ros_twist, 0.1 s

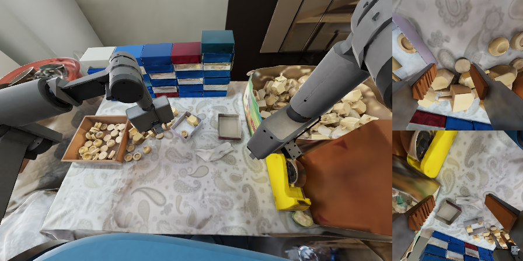R 383 -135 200, -1 0 -100, -64 77 1, 68. L 480 214 70, 0 0 -100, -54 84 0, 44. Base. Head 7 60. Camera 227 9 541, 49 11 -87, 13 -99 -5

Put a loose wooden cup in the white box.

right_twist: {linear: {x: 0.000, y: 0.000, z: 0.000}, angular: {x: 0.00, y: 0.00, z: 0.00}}
right_gripper: {position: 0.068}
left_twist: {linear: {x: -0.023, y: 0.039, z: -0.062}, angular: {x: -0.01, y: 0.01, z: 0.47}}
left_gripper: {position: 0.045}
cmd_vel: {linear: {x: 0.000, y: 0.000}, angular: {z: 0.00}}
head: {pan: 0.00, tilt: 0.00}
